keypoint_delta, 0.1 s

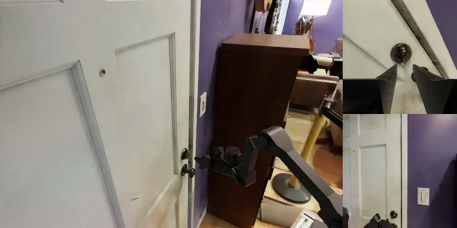R 105 672 708, -79 16 60, 54 64 54, 27. Camera 609, -2 50 86, 100 4 0

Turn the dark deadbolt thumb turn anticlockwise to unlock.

R501501501497497497502503502
